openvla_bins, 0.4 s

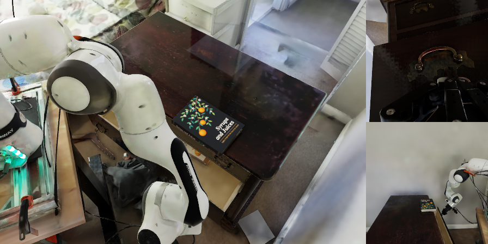R 43 309 966, 38 0 93, -67 -69 28, 0. Camera 771, 0 -56 -83

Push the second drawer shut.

153 103 145 119 129 108 0
